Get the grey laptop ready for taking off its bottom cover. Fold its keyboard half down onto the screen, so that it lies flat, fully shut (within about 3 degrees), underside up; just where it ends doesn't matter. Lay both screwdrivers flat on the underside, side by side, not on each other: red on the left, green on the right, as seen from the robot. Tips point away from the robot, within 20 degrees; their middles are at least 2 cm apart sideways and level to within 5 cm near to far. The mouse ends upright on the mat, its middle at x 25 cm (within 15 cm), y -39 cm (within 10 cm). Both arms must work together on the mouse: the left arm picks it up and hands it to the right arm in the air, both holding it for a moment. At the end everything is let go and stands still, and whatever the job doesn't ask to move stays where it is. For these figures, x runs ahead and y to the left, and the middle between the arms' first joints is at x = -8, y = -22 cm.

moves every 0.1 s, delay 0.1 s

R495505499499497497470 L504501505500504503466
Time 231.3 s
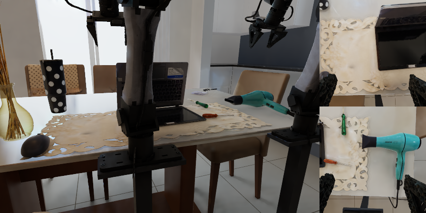C515 R608490467484589543595502530094 L460490421488590543596500527094

R491511497499494494470 L507502510499509505466
R479526493497485486484 L516505523498520512482
R470538491495478480500 L522507534497530518500
R463544490495471475500 L526510543497537524500
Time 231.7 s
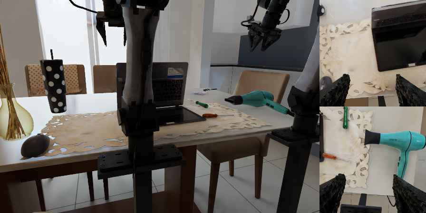C515 R601497464487593535590496544065 L466491427490589544599507510061

R463546492496469472500 L525510547497540527500
R463550495494467471500 L524510549497541529500
R463553496492467471500 L524508550497542531500
R463553496490466472500 L524505551498542532500
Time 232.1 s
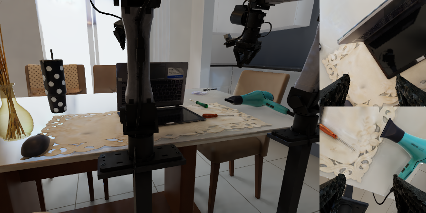C515 R584516458504598522560480578065 L478498442488589543586531460061

R462553493489465474500 L524500552499543532500
R462553491487463476500 L523495552500542531500
R462553489484463477500 L523495550500541531500
R463551489483464479500 L517495539500533525500
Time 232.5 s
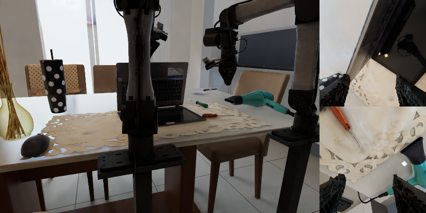C515 R571532455519597512527483595065 L486500456484588546556546431061

R463545491482465481500 L511495529500525520500
R471529494486472487500 L503493517501515513500
R481518495489478491500 L500491510502508509500
R494505495493487494500 L499492506503504506500
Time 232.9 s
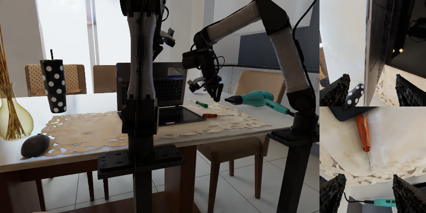C515 R560546453531595505496496600065 L489501462482586547533551421061

R500499496495492495500 L500492506503502504500
R502497495496495496500 L500492505503501503500
R504498495497497495500 L500493504502501502500
R505498494497497495500 L500494504
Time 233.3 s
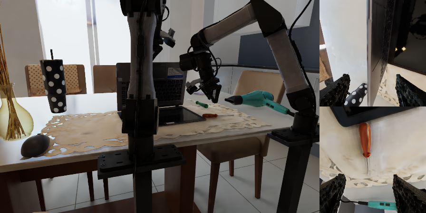C515 R559546453531595505491498600065 L489500462481585549531552421061

R505498494497498495500 L500496503
R505498494497498495500
R506498495497499496500 L500502501
R506498496498499496500
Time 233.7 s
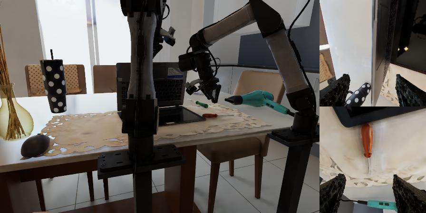C515 R559546452533594504489500599065 L489499463480585550530553421061

R505498498
R503499499
hold
hold
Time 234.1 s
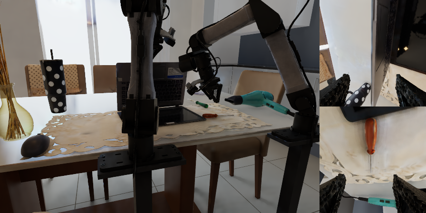C515 R560546452535594503489501599065 L489499463480585549530553421061

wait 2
R499506500
R499512501
R498527501
R498541501
R497548501501499502500
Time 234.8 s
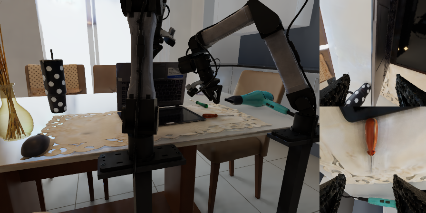C515 R561552451538593501489503599065 L489499463480585549530553421061

R494547503502499503500
R492535506503499505500
R491525506503500505500
R493516505503500505500
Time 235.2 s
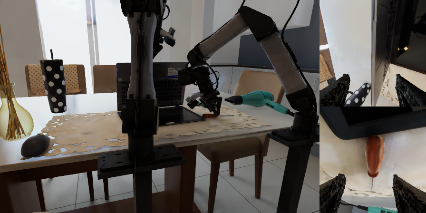C515 R560561451537593502488503599065 L489499463480585549530553421061

R495511504502500504500
R497509502501500503500
R498508501
R499508501
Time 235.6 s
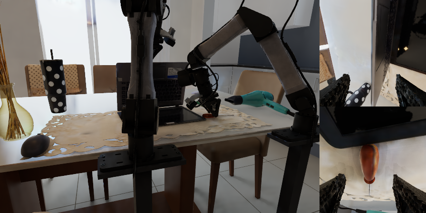C515 R560561452536593503487502599065 L489499463480585549530553421061

R499508501
R499507501
R499504501
R499502501
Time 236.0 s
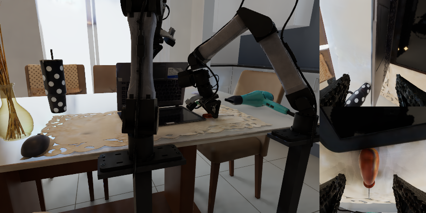C515 R559563452535594504487501599065 L489499463480585549530553421061

hold
hold
hold
hold
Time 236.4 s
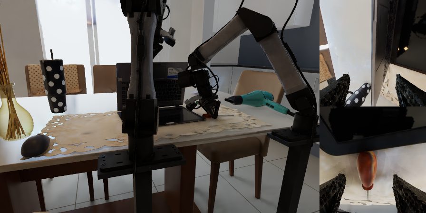C515 R559563452534594504487500599065 L489499463480585549530553421061

hold
R500500499500500500460
R500500499500500500460
R500500499500500500460
R500499500500501500475
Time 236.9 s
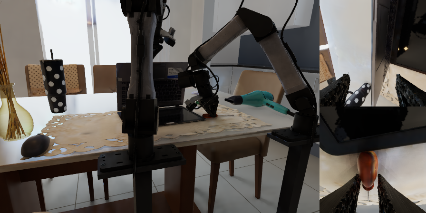C515 R559564452535594504487501599018 L489499463480585549530553421061

R500499500500501500483
R500499500500501500483
R500499500500500500483
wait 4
R501494499500498500490 L500503502
R502489498500496501490 L499507504
R506478496499489502490 L497517508
R510466494499483503490 L496528511
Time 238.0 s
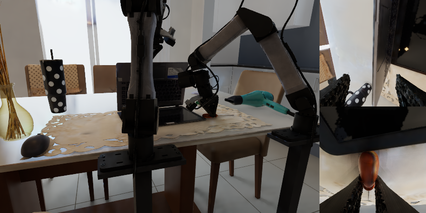C515 R560563452535594504485502599018 L489498465480583551530555422061

R511460491499473504490 L496539510499499501500
R511459489499466505490 L495542509
R511470485499457504490 L499538500501499501475
R510480484500450502490 L502531492504499501475
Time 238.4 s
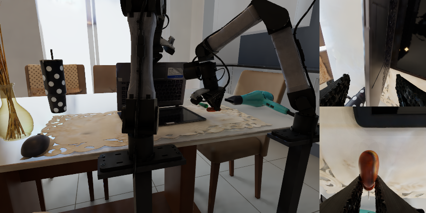C515 R565553446527596509454505589018 L489512467480584550530554421043

R506485487503446502490 L506523478507499502486
R501486491505445503490 L509517463507499503500
R498485494508446503490 L513523452504499503493
R496486496509448502490 L514529449503498503494
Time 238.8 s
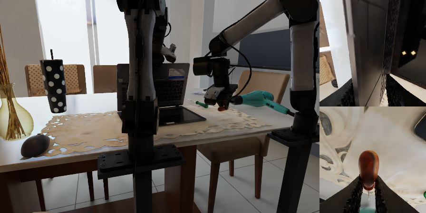C515 R569551439519596520416505554018 L492516460478577560527564428032

R495487499509458501490 L513535451503498503500
R494489503509467501490 L512539454503497503500
R493490507508479502490 L509542460503496503500
R493492507507488502490 L507539464506496503500
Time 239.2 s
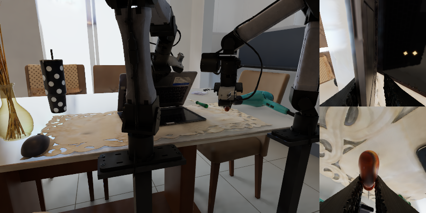C515 R569550437513596527404505527018 L498529445477576561523565427031

R492491508506493503490 L504536471509495503506
R493492507506496503490 L503532476512494502506
R494492506506497504490 L501527485515494502510
R494492506506497504490 L500523490518493501507
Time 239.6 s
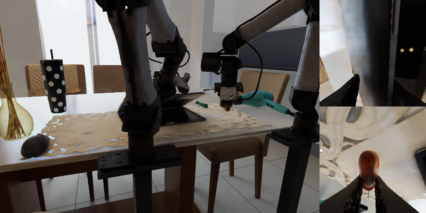C515 R568550438511595529403504524018 L501546434475575561519566427041

R495493505505498503490 L499520494518493501500
R497495504503499502490 L499517497518493501500
R499498502 L499512502517493500500
L499511503515493500500
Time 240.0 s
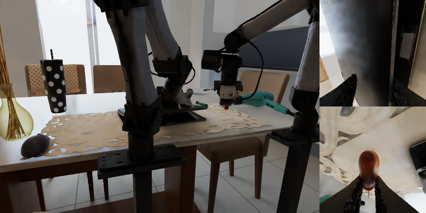C515 R567548439509594532402501522018 L502556430474570566518571432043

L498504504514494499500
L498499505513494499500
L497493506512494499500
L497492506510495499500
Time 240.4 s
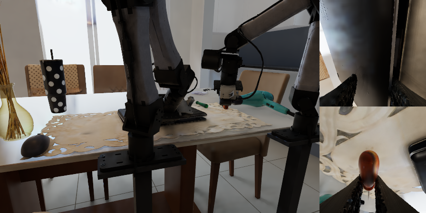C515 R567548439508594532402501522018 L502559429472567568518574435043

L497492506509495498500
L497492505508496498500
L497492505508496498500
L497492505508496498500
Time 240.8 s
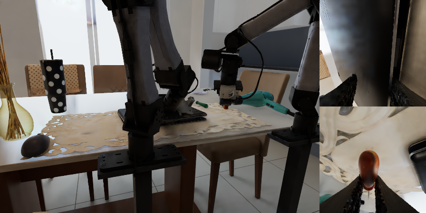C515 R567548439508594532402501522018 L502559429472567569519574436043

L497492505507496499500
L498493505506497499500
L498493505505497500500
L498493505504498500500
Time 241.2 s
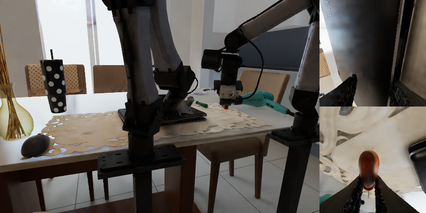C515 R567548439508594532402501522018 L502558430472565571521576439043

L499493504504498501500
L499494504503499501500
L500494501503499501500
L501494498503499501500
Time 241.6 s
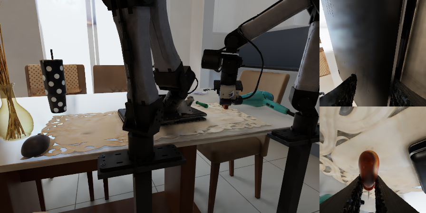C515 R567548439508594532402501522018 L502558430471564571521577439043

L504494490
L507495483
L509493477
L507493472498500498500
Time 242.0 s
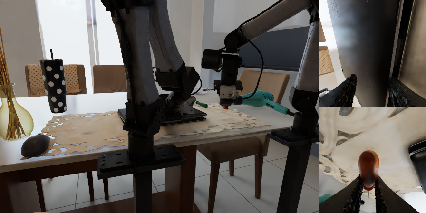C515 R567548439508594532402501522018 L505554427471558576522581446044

L499485472495498497540
L488483469490497498540
R492500501500499500490 L472485466483494496532
R484499501500498500490 L462488462479493493512
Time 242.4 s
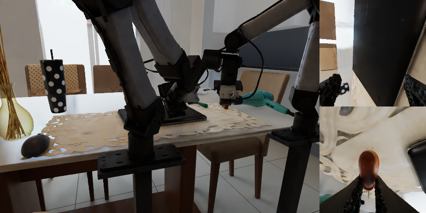C515 R567548439508594532402501522018 L506541426473553581533584456088

R461498504500495500490 L447502455473490488506
R440497506499493500490 L441516449469490482500
R424497508499491500490 L439530442465489476500
R422498507499490499490 L445537439464491470500
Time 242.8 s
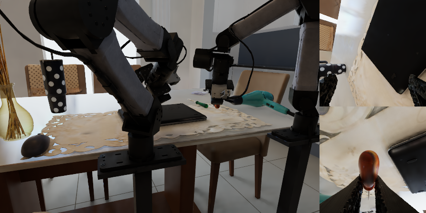C515 R548547442504594534401498515018 L477532418460562567562573470093

R423499505499490498490 L456539440465492464500
R426500503498489496490 L468537445469494459500
R428502502498489495490 L479533453474495456500
R430503502498488494490 L483529460479493454500
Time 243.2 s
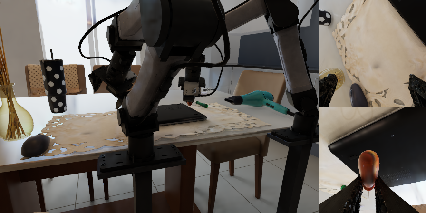C515 R521545445497594535400495505018 L447537401460584535586548482093

R434507501497488493490 L484522465484489456500
R438510500497488492490 L482517468487484459500
R456522498497490491490 L480512469489479462500
R472533495497492490490 L479511469488475464500
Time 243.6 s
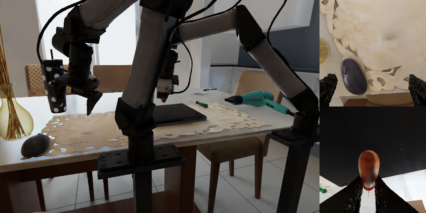C515 R499543447491593536400492496018 L428540392472595516596529499093

R494542492496494489490 L481512468488472466500
R501544493497496491490 L484512467486469467500
R504536493497497493490 L500512471488474470500
R501531494498498496490 L515511477491479472500
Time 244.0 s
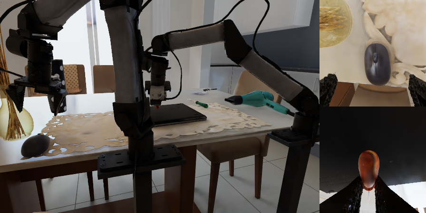C515 R499553446499594534400501493018 L404541383480598497594520529093

R495521496 L535510484495487474500
R494518496 L544508490498493475500
R494514496 L547509494500497475500
R494514496 L546509496501498476500
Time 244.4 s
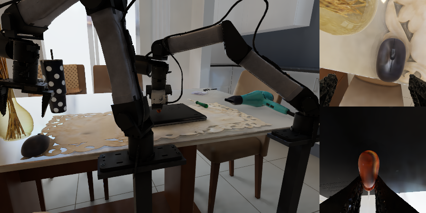C515 R499554446498594534400501493018 L403541381483598492592519536093

R495515496 L544509497501499476500
R496514496 L543509497501499477500
R498513497 L541508498501499478500
R499510498 L539506498502500480500
